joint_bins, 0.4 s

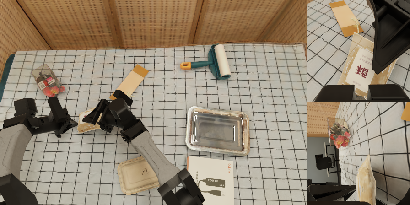R joints 36 156 129 -2 -28 71, 475 247 57, 33 84 -43, -10 -43 -90, 56. L joints 20 132 101 -47 48 71, 474 316 29, 38 -66 -65, -84 -53 4, 0. Camera 244 -14 871, 37 1 -93, 2 -100 -1

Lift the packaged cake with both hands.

127 128 113 158 128 136 254 128 128 128 128 128 128 0
